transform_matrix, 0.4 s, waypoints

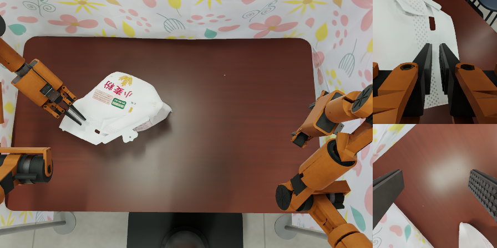R 383 -282 274, 15 -7 -99, -83 53 -17, 71. L 408 310 162, -40 -47 -79, -80 59 5, 8. Camera 180 2 1048, 24 1 -97, 2 -100 0
right matrix: -0.531 -0.833 0.154 0.383 -0.847 0.527 -0.071 -0.282 -0.022 -0.168 -0.985 0.274; gripper: 0.071
left matrix: -0.443 -0.803 -0.399 0.408 -0.650 0.594 -0.474 0.310 0.618 0.049 -0.785 0.162; gripper: 0.008

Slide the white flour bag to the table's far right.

right matrix: -0.531 -0.833 0.158 0.383 -0.847 0.526 -0.072 -0.282 -0.023 -0.172 -0.985 0.274; gripper: 0.072
left matrix: -0.451 -0.800 -0.396 0.419 -0.650 0.598 -0.469 0.310 0.612 0.045 -0.790 0.177; gripper: 0.010
